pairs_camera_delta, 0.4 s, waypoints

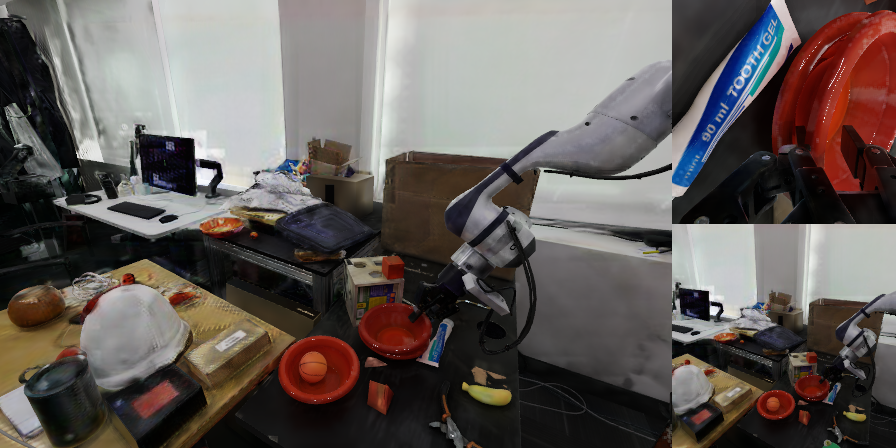R 208 243 735, -61 77 17, -77 -53 -37, 30. Camera 564, 1 -93 -36

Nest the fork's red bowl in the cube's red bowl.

position x=+1 y=+0 z=-2 rotation rx=-0.2 ry=-0.4 rz=+0.3 grip=-1
